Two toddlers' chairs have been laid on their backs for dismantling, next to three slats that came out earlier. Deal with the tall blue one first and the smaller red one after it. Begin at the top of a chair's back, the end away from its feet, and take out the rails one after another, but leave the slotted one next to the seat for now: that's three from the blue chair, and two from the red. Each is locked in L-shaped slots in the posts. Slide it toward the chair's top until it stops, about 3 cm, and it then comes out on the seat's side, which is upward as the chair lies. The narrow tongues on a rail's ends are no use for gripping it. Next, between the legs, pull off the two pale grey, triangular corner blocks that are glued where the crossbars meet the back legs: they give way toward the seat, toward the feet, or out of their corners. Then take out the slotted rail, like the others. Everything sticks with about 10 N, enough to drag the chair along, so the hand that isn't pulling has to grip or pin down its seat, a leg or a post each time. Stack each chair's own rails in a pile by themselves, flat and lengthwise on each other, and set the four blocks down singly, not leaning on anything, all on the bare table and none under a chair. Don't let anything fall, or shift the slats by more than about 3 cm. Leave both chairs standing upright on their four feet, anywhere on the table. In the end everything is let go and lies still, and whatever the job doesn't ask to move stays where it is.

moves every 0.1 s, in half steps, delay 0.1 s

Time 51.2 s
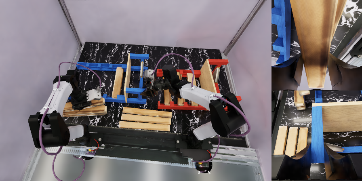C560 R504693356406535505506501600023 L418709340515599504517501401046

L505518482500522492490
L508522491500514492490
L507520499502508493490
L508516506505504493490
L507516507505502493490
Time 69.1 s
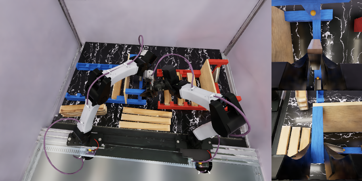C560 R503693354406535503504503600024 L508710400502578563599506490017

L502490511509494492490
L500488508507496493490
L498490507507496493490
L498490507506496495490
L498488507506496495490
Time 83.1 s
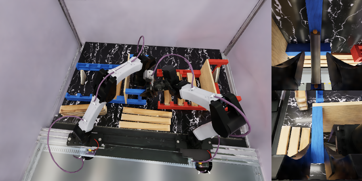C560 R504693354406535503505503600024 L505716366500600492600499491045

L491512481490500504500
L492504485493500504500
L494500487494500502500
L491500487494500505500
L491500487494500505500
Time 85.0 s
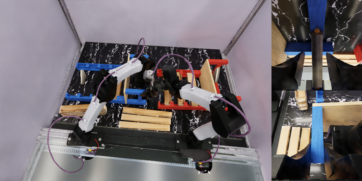C560 R504693354406535503505503600024 L504718363499599488600500491045

L500500500500500500460
L500500500500500500467
L494500500500502503483
L496500501500502503483
L496500501499502501483
R504522480488496495490 L498490518509500498490
R511546461474494489490 L501478537516498494490
R513552454470494487490 L500474543519498494490
R518570436460492482490 L505458565530496489490
R526590415446490476490 L506440588541496485490
R528596408442490474490 L508434597545494484490
R531602400438490472490 L507418614552492480490
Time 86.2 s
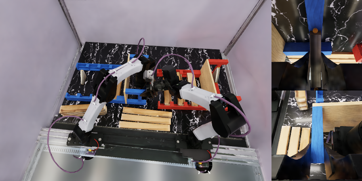C560 R504693354406535503505503600024 L505718363500599488600499491017

R531602400438490472490 L508418611552492480490
R533602401438490472490 L506418609552492480490
R534602403438492472490 L506418609552492480490
R534602403438492472490 L506418609552492480490
R534602403438492472490 L506418609552492480490
R534602403438492472490 L506418609552492480490
R534602403438492472490 L506418609552492480490
R534602403438492472490 L506418609552492480490
R534602403438492472490 L506418609552492480490
R534602403438492472490 L506418609552492480490
R534602403438492472490 L506418609552492480490
R534602403438492472490 L506418609552492480490
R534602403438492472490 L506418609552492480490
R500500500500500500490 L500500500500500500490
hold
R499504496 L500498503
R499506493 L501498507
R502520482490498495490 L501490523509498495490
R505534469482496492490 L503480537513498494490
R510550454472494487490 L508464560523496490490
R515564441464494484490 L511446584533494486490
R518578427456492480490 L511428608542492481490
R519580425454492479490 L511426608544492480490
R524590409445490477490 L508406627552490478490
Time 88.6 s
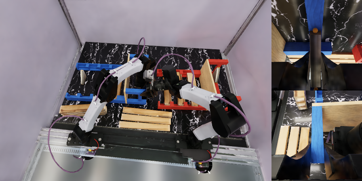C560 R504693355407535505506502600024 L505718364499599488600500491017

R522590408445490477490 L507410622552490478490
R524590406443490478490 L507412619551490476490
R528602393435488475490 L504406625552490475490
R528602393435488475490 L501426577536494484490
R528602393435488475490 L511440549526500487490
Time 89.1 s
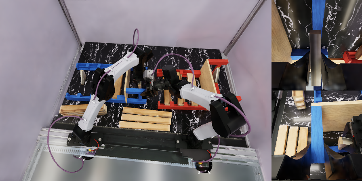C560 R504693355407536506506501600024 L505711378506600505600494497017

R528602393435488475490 L511452530520502490490
R528602393435488475490 L511456525518502490490
R528600393435488475490 L509460522516502491490
R528602393435488475490 L509460522515502490490
R528602393435488475490 L510460520515502490490
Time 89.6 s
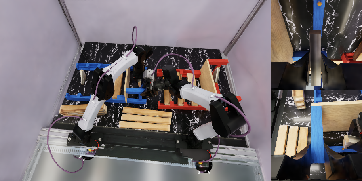C560 R504693355407536506506501600024 L505709381507599509600493497017

R528602393435488475490 L510464518513502491490
R528602393435488475490 L509474513510500494490
R528602393435488475490 L505492506
R528600393435488475490 L501506501
R528600393435488475490 L499512499
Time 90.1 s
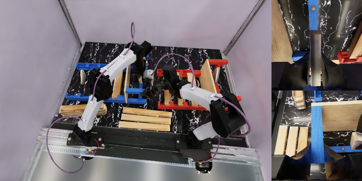C560 R504693355407536506506501600024 L506702383512598517599489495017

R528602393435488475490 L497512497
R500500500500500500490 L500500500500500500490
hold
R500502497
R498506491
R498506491 L497470500504502499490
R498506491 L496438498510504499490
R498506491 L469404493513514497490
R498506491 L439382485511524498490
R499506493 L399388477504532502490
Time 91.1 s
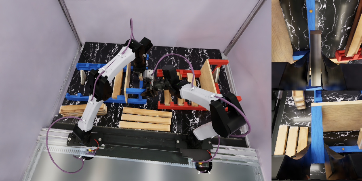C560 R504693355407536506506501600024 L506695385515596522599487491017

R499506493 L375394477501536504490
R499506493 L372434485494534505490
R499506493 L380468486491534508490
R500506494 L396496483487534509490
R502504496 L430514479485530508490
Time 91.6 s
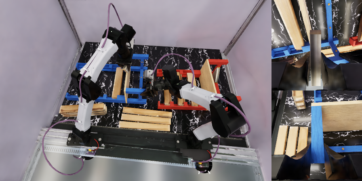C560 R504693355407536506506501600024 L485677384517595525596489475017

R502504496 L436526485483528507490
R502504496 L433534490483528507490
R500504497 L418540492481528509490
R500504497 L431532492484522506490
R500504497 L434532495486522505490
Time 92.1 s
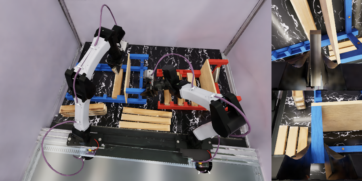C560 R504693355407536506506501600024 L470681385513598516593494463017

R500504497 L437536495486524505490
R500504497 L429544496484526506490
L442538498487520503490
R500504497 L440542502488522505490
R500504497 L439546501488524505490
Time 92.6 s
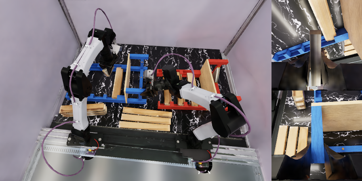C560 R504693355407536506506501600024 L457687385509599508588496453017

L429554501485526508490
L439544501488520505490
L438546502490520506490
L436556501488522508490
L426566499485524510490
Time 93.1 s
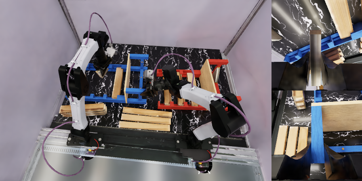C560 R504693355407536506506501600024 L446694387506600504582497443017

L438554499487518509490
L438558499487520509490
L438568499485522510490
L432584496481526512490
L442572495482520510490
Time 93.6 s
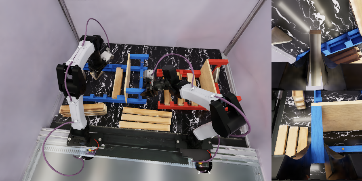C560 R504693355407536506506501600024 L435701388500600501575501434017

L449580494481520509490
L461584492481520509490
L464588489480520510490
L468582488480516507490
L477574489483510505490
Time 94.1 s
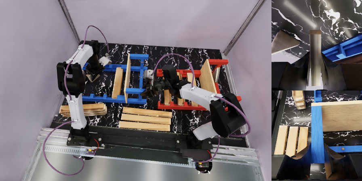C560 R504693355407536506506501600024 L427711390494600498567503426017

L484564485486506502490
L490560482486502502490
L493558480486502502490
L493554480486500502490
L494554478484500500490
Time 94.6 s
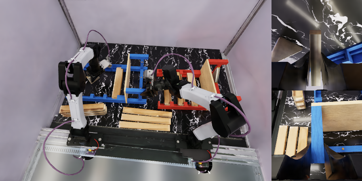C560 R504693355407536506506501600024 L425717391492600499564504424017

L494554478484500500490
L496556477484500500490
L494550476484500500490
L493544474484498500490
L494536476484498500490
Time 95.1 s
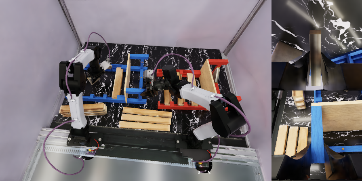C560 R504693355407536506506501600024 L425721391492600499564504424017

L495534473483498499490
L493534471482498500490
L493534471482498500490
L495532473483500499490
L496520477487500501490
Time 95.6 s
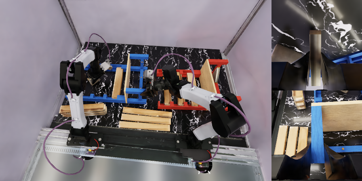C560 R504693355407536506506501600024 L425724391492600496564502424017

L500504484492500500490
L499502487494500500490
L499502487
L499502490
L500502492
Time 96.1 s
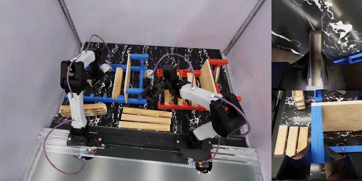C560 R504693355407536506506501600024 L424725389492599494564500423017

L500500492
L500500492
L499500493
L499500493
L499500493
L499500496
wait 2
L501500501500498500529
L501500501500498500529
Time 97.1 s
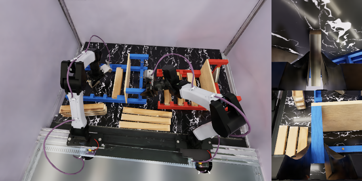C560 R504693355407536506506501600024 L424725388491599492564499423018

L501500501500500500527
L502500511
L502500514507500499500
L502500514507500499500
L502500514507500499500
L505458514507500499500
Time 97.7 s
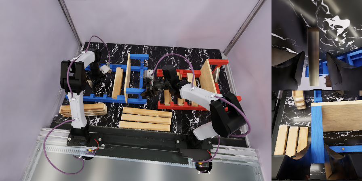C560 R504693355407536506506501600024 L424725387491599489564498423045

L506418513
L521394521507486499516
L538382528509474498516
L561400521509464498528
L579428510502458496518
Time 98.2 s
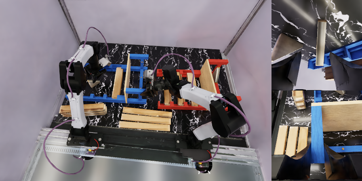C560 R504693355407536506506501600024 L425712393492600496570503428063

L581458498496462496512
L590472493498460494500
L591474491502458493500
L583472494506460495500
L592478496510460494500
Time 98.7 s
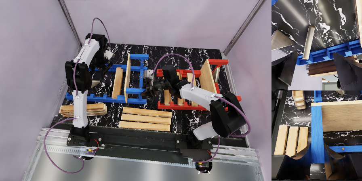C560 R504693355407536506506501600024 L439705395495600497584503446077

L597488492512458492500
L586492491512462492500
L591498488518460490500
L594500486522458489500
L580490491523464490500
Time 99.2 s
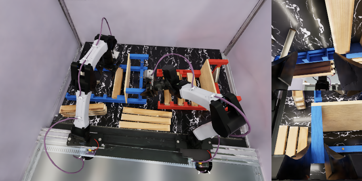C560 R504693355407536506506501600024 L453707392496600498594503465077

L581478498532462488500
L578476503538458485500
L559496503535462488500
L546512510532470488500
L528530523527482492500
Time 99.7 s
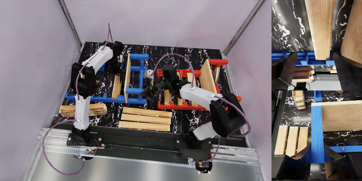C560 R504693355407536506506501600024 L464711387499600506599502486077

L517538528523488493500
L512530529522494494500
L512510529520498496500
L511506528519498497500
L510504526516500497500
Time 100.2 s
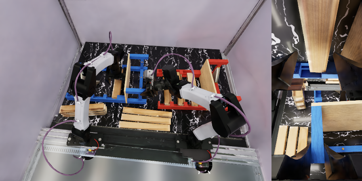C560 R504693355407536506506501600024 L466721387500600510600501492077

L507508520514500498500
L506508516513500499500
L508508515510500499500
L506508516510500499500
L505508514510500499500
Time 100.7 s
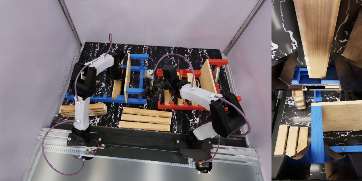C560 R504693355407536506506501600024 L466724388501599512600500492077

L505512512508500500500
L504508510508500500500
L506502513508500500500
L506500513508500500500
L505498512508500500500
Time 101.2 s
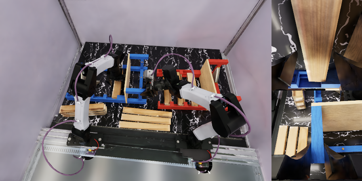C560 R504693355407536506506501600024 L467726388502599513600499492077

L505498512507500502500
L504498510507500502500
L502496509
L502496509
L501496504
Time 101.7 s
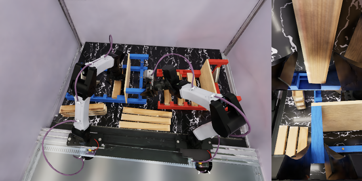C560 R504693355407536506506501600024 L466726389501599516600500493077

L501496501
L501496499
L501496499
L501496499
L501496499
L501496499
L501496499
L501496499
L501496499
L501496499500502500460
L501496499500502500460
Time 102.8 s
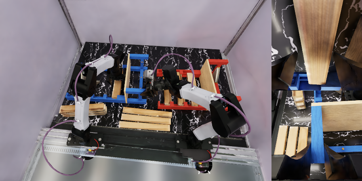C560 R504693355407536506506501600024 L466726390501599517600501493072

L501496499500502500460
L497496500500502500460
L497496500500502500460
L497496500500502500460
L466498501500502508490
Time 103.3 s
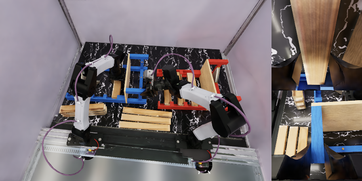C560 R504693355407536506506501600024 L467726390501599517600500493051

L436498503500500516490
L438498502500502516490
L413500505501502523490
L383500507501500531490
L385500506498500531490
L366500506499496538490
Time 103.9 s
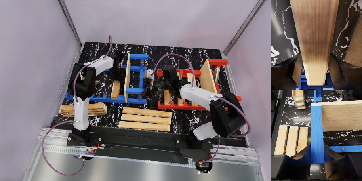C560 R504693355407536506506501600024 L463726390500598518600502490051

L376500508501496534490
L372500507501502540490
L356502507500502545490
L354500507499500547490
L355502506499500547490
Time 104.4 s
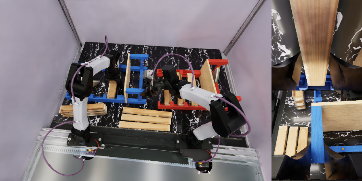C560 R504693355407536506506501600024 L459726391499598519600502492051

R504502499 L354502507497500548490
R504502499 L354502507497500548490
R503502497 L354502507497500551490
R502502496 L354502507497500551490
R502502496 L354502507497500551490
R502502496 L352502505497500551490
R502502496 L354502507497500551490
L354502507497500551490
L354502507497500551490
L354502507497500551490
L354502507497500551490
L354502507497500551490
L354502507497500551490
L354502507497500551490
L500500500500500500490
hold
L493500501
L492500500
L494466500
L499430499
L501396499500504503490
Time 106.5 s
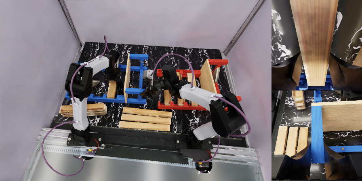C560 R504693355407536506507501600024 L459726390500598519600501492051

L500370500501508501490
L487386488503524500490
L472416471501540501490
L457448452496552501490
L452466441493558501490
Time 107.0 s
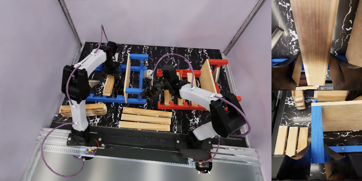C560 R504693355407536506507501600024 L458708388501598520598503481051

L444478434492560500490
L439478434495560497490
L439478434496560496490
L442478434498560494490
L460486455498546494490
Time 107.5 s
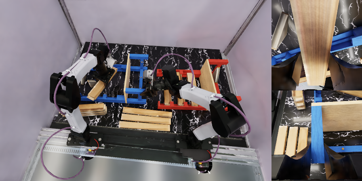C560 R504693355407536506506501600024 L446703375505599515586503449051

L463492453496546493490
L460498450496546493490
L466502453495540494490
L463498447498542494490
L464496444499546493490
